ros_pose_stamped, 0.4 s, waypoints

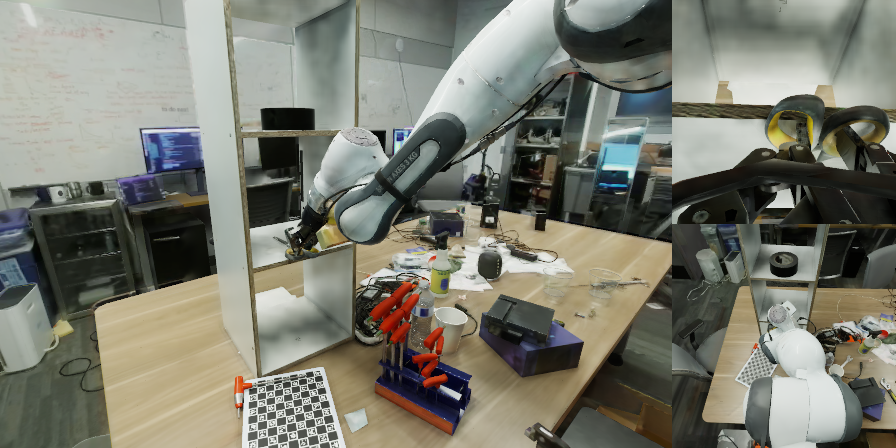R 747 63 332, 59 3 -81, -4 100 0, 23. Camera 82 436 628, 78 -56 -29, -58 -81 0
pose: {position: {x: 0.7467, y: 0.0634, z: 0.3318}, orientation: {x: -0.020, y: 0.951, z: 0.008, w: 0.309}}
gripper: {position: 0.0230}

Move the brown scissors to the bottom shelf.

pose: {position: {x: 0.7361, y: 0.0627, z: 0.3519}, orientation: {x: -0.020, y: 0.951, z: 0.007, w: 0.310}}
gripper: {position: 0.0003}
